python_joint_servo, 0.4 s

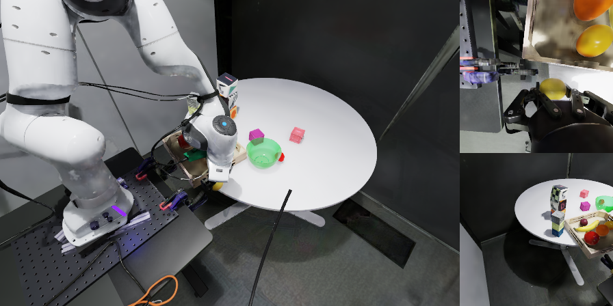R joints 25 30 -42 -148 65 150 14, 338 -158 35, -3 15 -99, 100 0 -3, 62. Camera 55 -542 758, 46 48 -75, 73 -69 0
arm.servo_j([0.432, 0.524, -0.730, -2.575, 1.133, 2.610, 0.252])
arm.gripper.move(0.062)

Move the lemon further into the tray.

arm.servo_j([0.670, 0.256, -0.960, -2.719, 0.754, 2.651, 0.281])
arm.gripper.move(0.021)
